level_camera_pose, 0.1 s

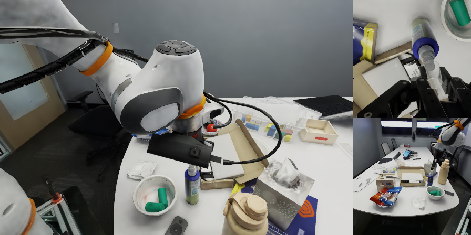R 27 387 379, 9 97 22, -93 0 37, 24. Camera 602, -2 54 84, 100 5 0
R507597345509597522407500537024

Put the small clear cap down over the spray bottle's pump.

R507597345509597522407500537000
